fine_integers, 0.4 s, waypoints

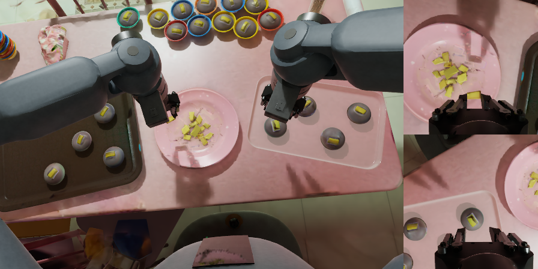R 384 -150 129, 0 1 -100, 48 88 0, 42. L 418 127 89, 0 0 -100, -24 97 0, 25. Camera 147 -23 876, 26 8 -96, -8 -99 -11
38405,-14965,12892,-7835,-30390,-79,4236,41832,12731,8940,3774,-31146,61,2479

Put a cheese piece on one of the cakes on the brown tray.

38424,-14964,12896,-7838,-30394,-87,4162,42698,14232,10518,5348,-30971,16,2116
